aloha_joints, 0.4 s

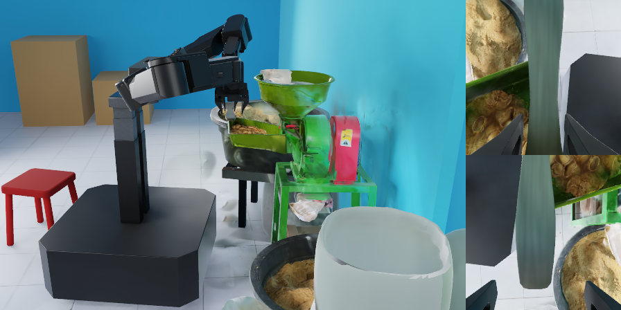R joints -119 57 109 -115 -105 42 65, 307 -166 756, -4 39 -92, 99 13 1, 65. L joints -64 -148 69 132 106 10 -31, 282 -10 723, 8 -63 -77, -99 -13 0, 32. Camera 488 -1762 1181, -10 93 -34, 99 11 0
[-1.114, -2.579, 1.198, 2.307, 1.850, 0.179, -0.536, 0.32, -2.080, 1.000, 1.901, -2.011, -1.824, 0.726, 1.134, 0.65]

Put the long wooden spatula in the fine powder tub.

[-1.114, -2.579, 1.198, 2.307, 1.850, 0.179, -0.537, 0.00, -2.030, 0.982, 1.907, -2.042, -1.762, 0.693, 1.084, 0.65]
